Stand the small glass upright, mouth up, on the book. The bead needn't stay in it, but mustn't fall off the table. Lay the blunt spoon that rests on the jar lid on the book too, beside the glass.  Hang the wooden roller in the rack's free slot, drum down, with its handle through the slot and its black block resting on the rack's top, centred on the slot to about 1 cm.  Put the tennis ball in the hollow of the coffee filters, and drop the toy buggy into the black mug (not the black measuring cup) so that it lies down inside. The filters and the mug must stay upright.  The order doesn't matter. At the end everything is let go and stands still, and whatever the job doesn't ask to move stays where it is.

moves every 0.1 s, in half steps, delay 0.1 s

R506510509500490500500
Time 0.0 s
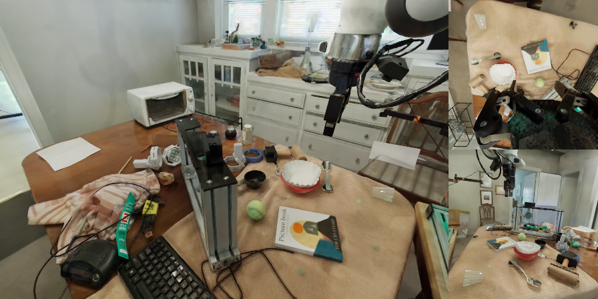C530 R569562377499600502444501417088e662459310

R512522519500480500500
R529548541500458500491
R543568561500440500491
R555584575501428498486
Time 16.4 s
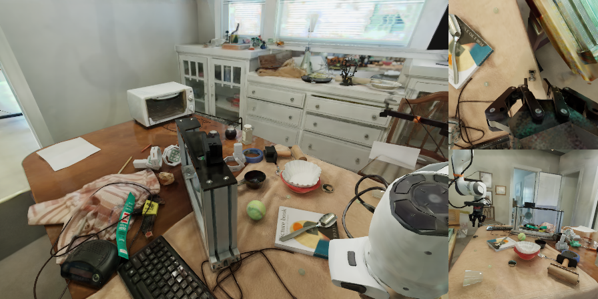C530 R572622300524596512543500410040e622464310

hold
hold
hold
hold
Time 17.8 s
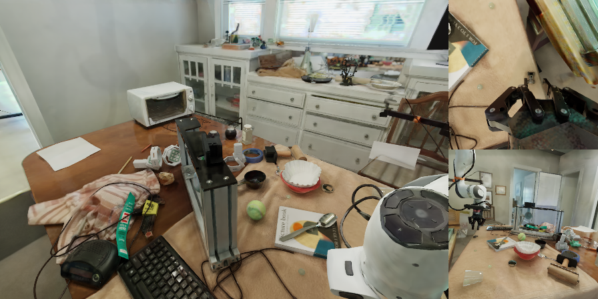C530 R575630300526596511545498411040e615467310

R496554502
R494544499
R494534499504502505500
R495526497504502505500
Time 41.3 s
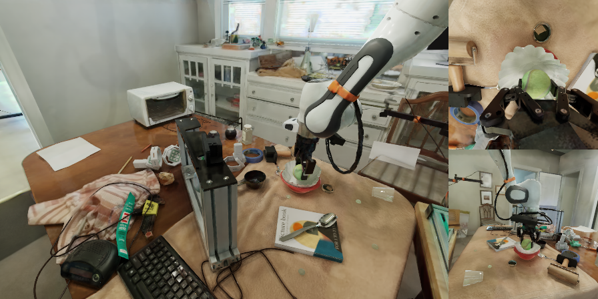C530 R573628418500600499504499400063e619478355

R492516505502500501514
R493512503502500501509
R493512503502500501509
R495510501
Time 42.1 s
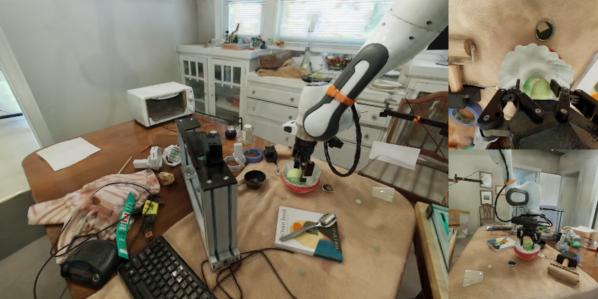C530 R572630419500600500504500400071e617479356

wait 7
R501488498
R502480497
R506448494
R509418489
R541394476499508502500
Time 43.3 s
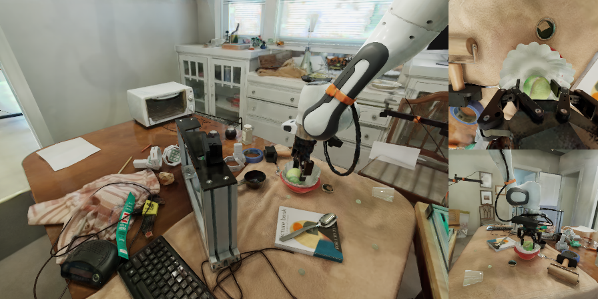C530 R571628419499600500504500400071e618478355

R572382462497514505500
R625414448498526511500
R664452438497534517500
R686484433499540521500
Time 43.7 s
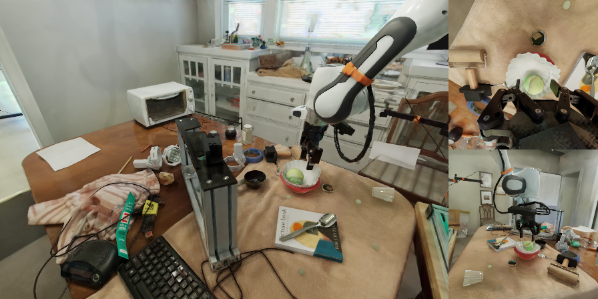C530 R579616418495600501496501400071e627470348

R692504434500540523500
R689508435503540523505
R680508439503538523505
R674504442504538524505
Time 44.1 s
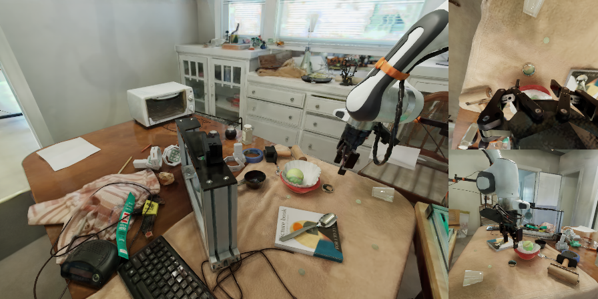C530 R607618411484599502472497404075e638465343

R669502446504538524500
R666502451507538523500
R662502453507536523500
R626500462505528522500
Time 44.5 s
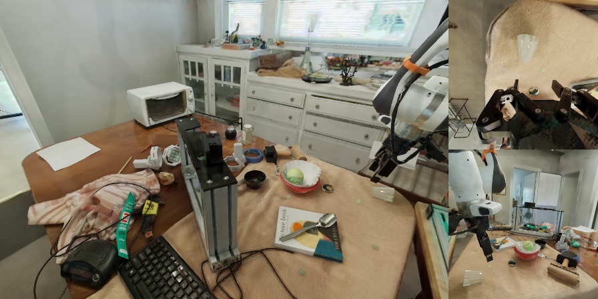C530 R634621404475597507451494413078e646463341

R592496472505522519500
R544490485505512515500
R512486491505504510500
R492486493505498508500
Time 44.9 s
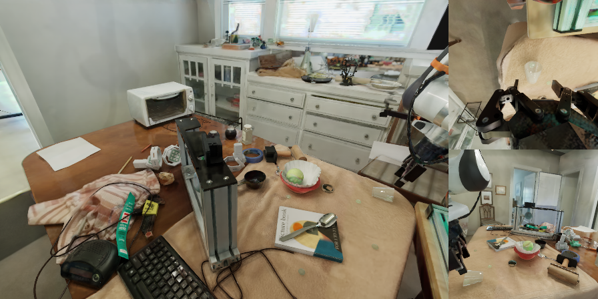C530 R651623400470595512440491420078e651463341

R487486494506496506500
R489486495504498505500
R489486495504498505500
R491486495504498505500
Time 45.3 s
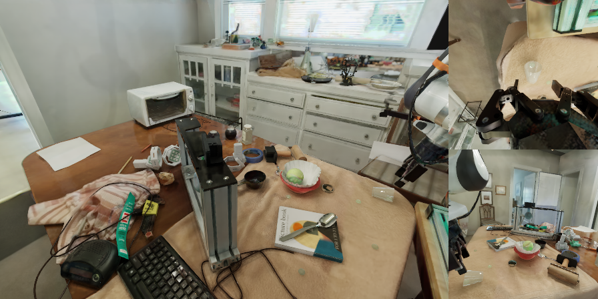C530 R650622400469594512441491420078e652463341

R494490494
R498494496
hold
hold
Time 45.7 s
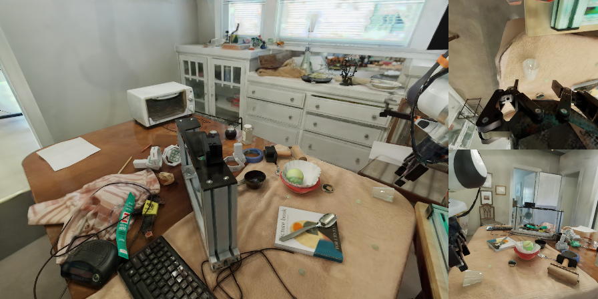C530 R649621400467593513442491419078e652462339

hold
hold
hold
R495522504498498499500
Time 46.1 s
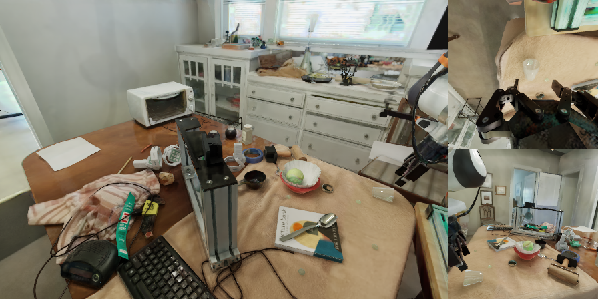C530 R649621400467593514442491419078e652462339

R491540506
R490560508498496499500
R491574511
R492578514495496497500
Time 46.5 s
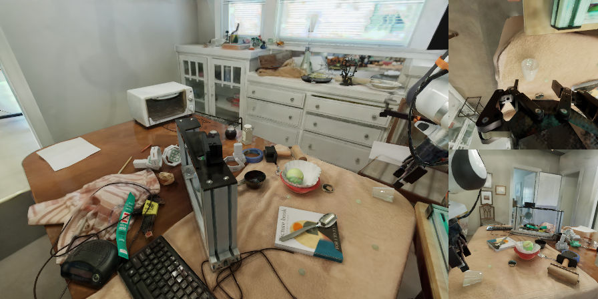C530 R647624399466593515442492419078e651464343

R494574513495496497500
R494566513495496497500
R494556513
R495548511
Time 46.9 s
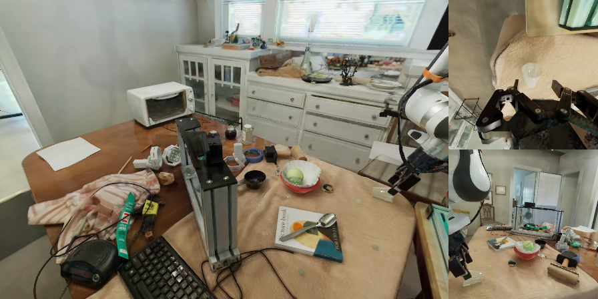C530 R646631400466593514443491418078e648468352

R497538510
R498536508
R496534507
R496532507
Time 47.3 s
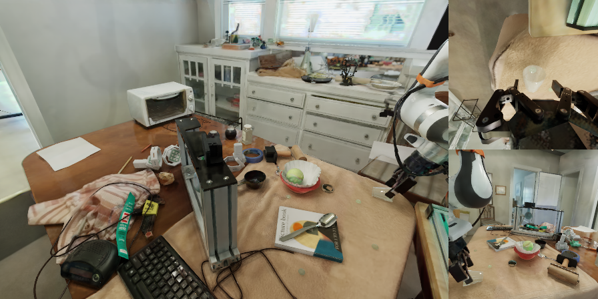C530 R646635401466593513444491418078e647470357

R497530505
R497530505
R498526503
R498522503
